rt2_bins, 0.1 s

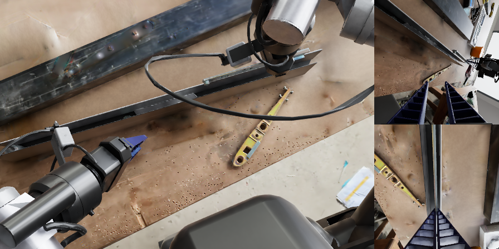R 388 -289 142, 0 1 -100, 100 -9 0, 4. L 304 55 236, 34 -62 -71, 34 -62 71, 32. Camera 189 -1 891, 17 -7 -98, -38 -92 0

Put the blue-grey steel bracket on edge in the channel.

0 127 129 119 118 129 129 255 128 128 128 128 128 128 177
